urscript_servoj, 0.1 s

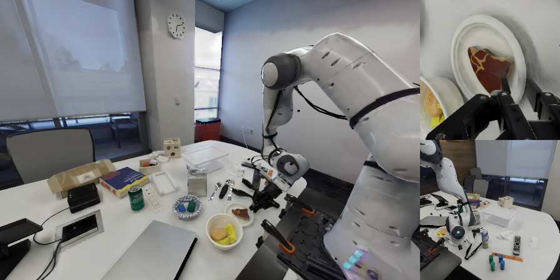R joints -6 48 -21 -139 103 125 88, 342 -82 35, 34 54 -77, -42 -65 -64, 26. Camera 85 490 611, 68 -65 -34, -68 -73 4
servoj([-0.1065, 0.8321, -0.3599, -2.4307, 1.7905, 2.1757, 1.5285])
rq_move(179)

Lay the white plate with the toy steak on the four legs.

servoj([-0.0887, 0.8713, -0.3366, -2.3986, 1.8462, 2.2062, 1.5249])
rq_move(180)
